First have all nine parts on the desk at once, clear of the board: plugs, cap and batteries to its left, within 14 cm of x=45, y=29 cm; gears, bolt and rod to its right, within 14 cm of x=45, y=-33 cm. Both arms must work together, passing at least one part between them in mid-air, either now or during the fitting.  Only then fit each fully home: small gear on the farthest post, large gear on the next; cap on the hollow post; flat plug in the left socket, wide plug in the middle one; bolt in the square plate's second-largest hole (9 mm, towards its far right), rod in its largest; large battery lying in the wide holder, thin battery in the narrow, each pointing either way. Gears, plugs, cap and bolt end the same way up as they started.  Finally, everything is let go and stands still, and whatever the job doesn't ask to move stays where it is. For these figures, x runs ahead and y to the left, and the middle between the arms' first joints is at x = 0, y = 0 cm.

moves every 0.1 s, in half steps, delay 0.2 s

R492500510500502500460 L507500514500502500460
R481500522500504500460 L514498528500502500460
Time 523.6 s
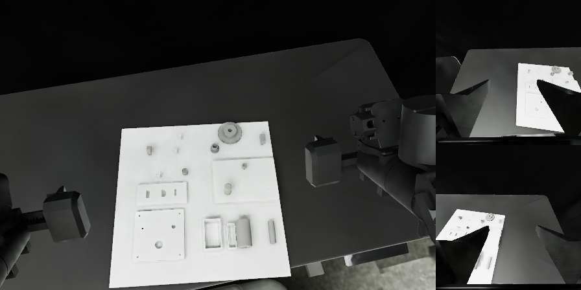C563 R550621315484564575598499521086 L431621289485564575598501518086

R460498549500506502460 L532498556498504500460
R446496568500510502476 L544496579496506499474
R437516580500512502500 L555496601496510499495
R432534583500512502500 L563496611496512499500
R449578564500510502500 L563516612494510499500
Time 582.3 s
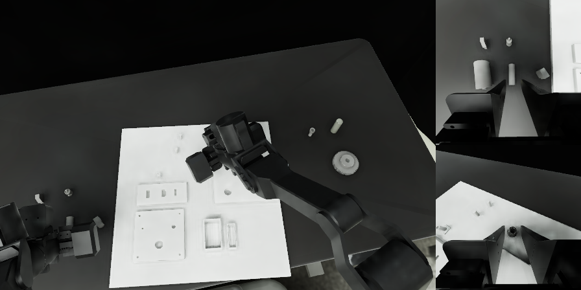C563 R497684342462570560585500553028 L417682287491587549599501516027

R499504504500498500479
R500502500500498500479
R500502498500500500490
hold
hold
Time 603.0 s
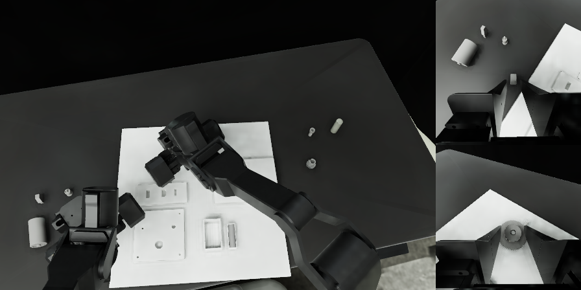C563 R474680340453569556577500564042 L433684294463582544577500564025

R622490484500524500489 L494516507
R631500484500524500500 L498508502500500500481
R629502484500526500500 L500506500500500500481
R627502481500524500500 L500502498500500500492
R627502481502526500500
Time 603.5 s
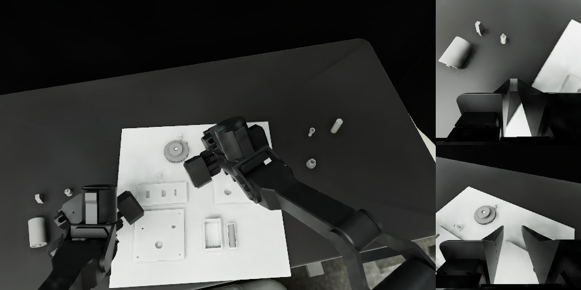C563 R503676336465568564588500548030 L432687296463581545577500564009

R629504482502526500500
R629504482502524500500
R627504481500524500500
R629504484500524500500
R614512485500522500500
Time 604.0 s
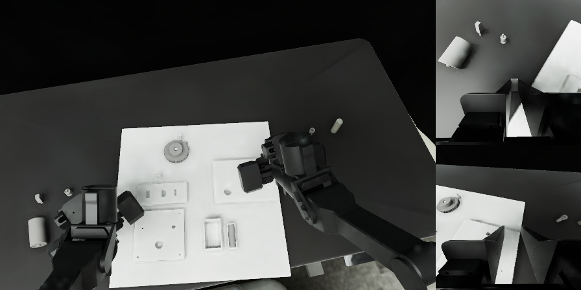C563 R535677332480567571596500527030 L432687296463581545577500564009

R602514486502520500500
R572512489502514500500
R547510492500508500500
R519506496
R506504499
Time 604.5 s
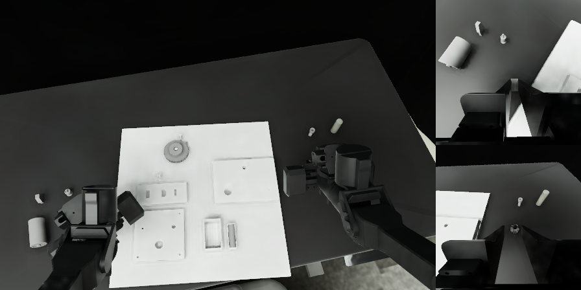C563 R557679328491567574599500512030 L432687295463581545577500564009

hold
hold
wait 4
R498504508 L504486501498502500491
R499512512 L505470503498504500491
R497520522 L533452520499518494491
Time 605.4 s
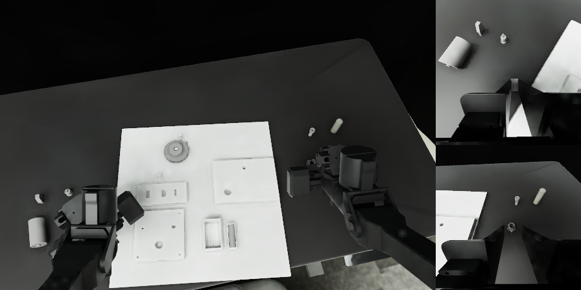C563 R558680329491567574599500512030 L433687295463582544577501564009

R496528526 L558442533500530490491
R497526522 L584450545500542484491
R499520514 L595464550498548481491
R501514506 L603484554498554481491
R499510504 L603498552498554481491
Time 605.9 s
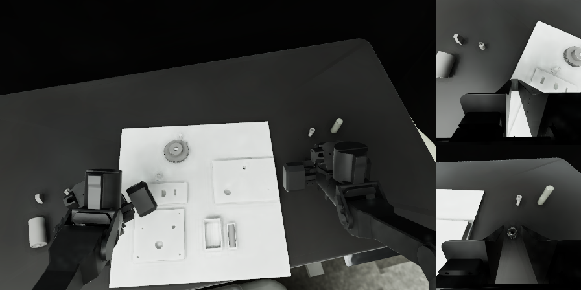C563 R557685333491567574599500512030 L447677303484586549591493541009

R500504502502500500477 L586510544498546483491
R500502500502500500477 L571516538499538485491
R502502500500500500490 L544522524500522492491
R500502500 L522524513501510496491
L506512508
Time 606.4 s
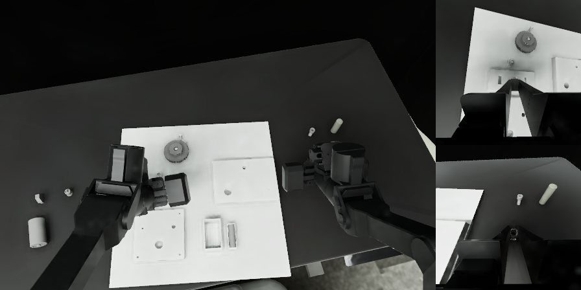C563 R557687334491566574599500512012 L467681312514587546598481507009

L503500505
R500502498500500500504 L499494504
L501496504
L499496504
L502496502
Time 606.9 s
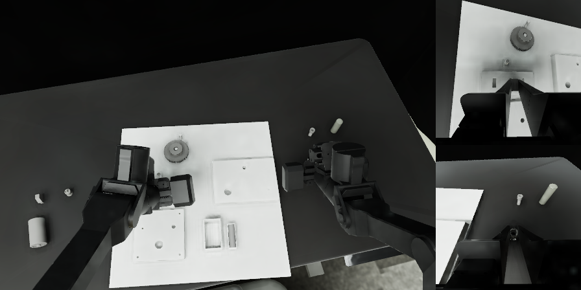C563 R557687334491566574599500512012 L468683312514587546598481507009

L502494502
L502496502
hold
hold
hold
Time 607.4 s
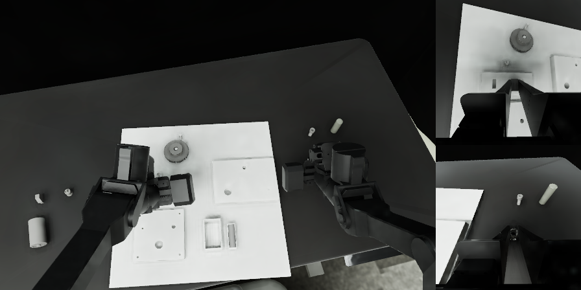C563 R557687334491566574599500512012 L468682313514587547598480506009

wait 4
L500504500
L500506500
L502510498
L500508500
L500508500
L500506500
L498506500
